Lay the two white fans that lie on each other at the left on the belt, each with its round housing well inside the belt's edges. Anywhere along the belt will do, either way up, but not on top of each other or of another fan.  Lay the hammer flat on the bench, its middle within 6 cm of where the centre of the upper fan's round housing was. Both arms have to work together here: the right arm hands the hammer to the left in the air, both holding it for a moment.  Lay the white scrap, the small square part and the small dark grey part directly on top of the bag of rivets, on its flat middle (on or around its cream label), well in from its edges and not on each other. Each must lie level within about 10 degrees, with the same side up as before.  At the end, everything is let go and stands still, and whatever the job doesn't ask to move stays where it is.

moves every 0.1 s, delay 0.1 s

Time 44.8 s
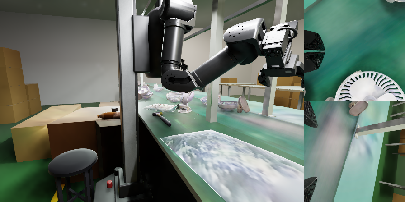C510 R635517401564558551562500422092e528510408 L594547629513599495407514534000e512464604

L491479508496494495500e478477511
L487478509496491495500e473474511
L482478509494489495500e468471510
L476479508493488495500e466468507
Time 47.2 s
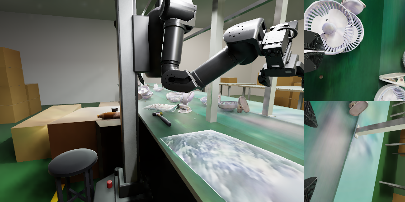C510 R635517401564558551562500422092e528510408 L478527636534591524540510409000e441401568

L494502495499497500500e498500496
L499501498
hold
hold
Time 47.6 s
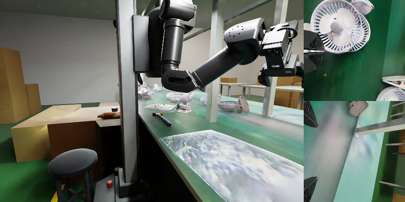C510 R635517401564558551562500422092e528510408 L476527634532591525544508411000e440400566

hold
L502505501502498500530
L505510503504497501530
L509514500503497501524
L508510499501499501509
L507509499502499501500
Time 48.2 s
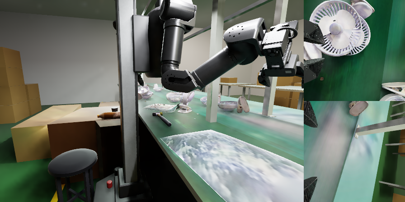C510 R635517401564558551562500422092e528510408 L477531635530591530548514413028e439403567

L508511502504497501500
L510514500503497501500
L510514500503497501500
L510514501504497501500
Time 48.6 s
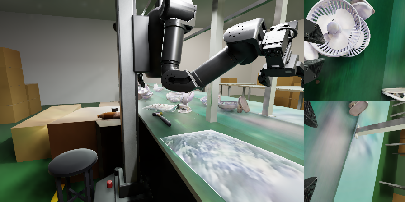C510 R635517401564558551562500422092e528510408 L479535636526589537551520416029e439406569

L508511499
L508511499501499500500
L507512503503498501500
L508514503503498501500
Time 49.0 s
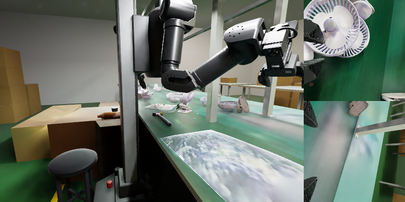C510 R635517401564558551562500422092e528510408 L482539638524588542553524419029e438410572

L508515502503498501500
L508515502503498501500
L507511501
L506510503
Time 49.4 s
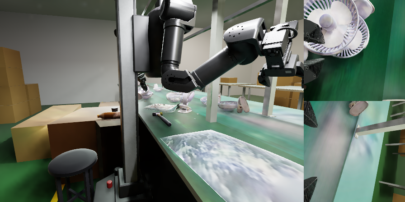C510 R635517401564558551562500422092e528510408 L484544639521586546555529422029e438415575

L504512506500499500500
L504514507
L504509504
L502503502500500500471
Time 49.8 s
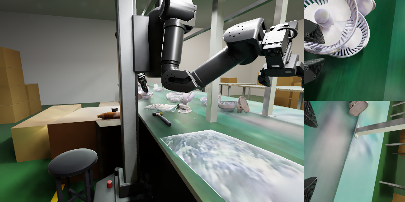C510 R635517401564558551562500422092e528510408 L485549641520586546556529422029e440419579

L501501500500500500471
L501500500501500500480
L502500500500500500486
L501501500500501500486
